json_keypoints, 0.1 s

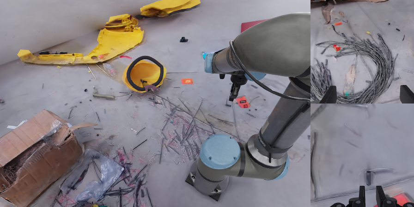R 67 -799 64, 0 0 -100, 22 -98 0, 19. L 378 433 435, 52 0 -86, -2 -100 -2, 87. Camera -16 7 795, 39 -56 -73, -83 -56 -1
{"right": {"points": [66.5, -799.1, 184.3, 62.3, -780.3, 64.3, 70.8, -818.1, 64.4]}, "left": {"points": [316.3, 432.8, 537.5, 377.1, 379.7, 433.8, 379.0, 486.9, 435.5]}}

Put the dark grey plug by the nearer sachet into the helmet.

{"right": {"points": [66.5, -799.1, 182.2, 62.2, -780.1, 62.2, 70.8, -818.3, 62.3]}}
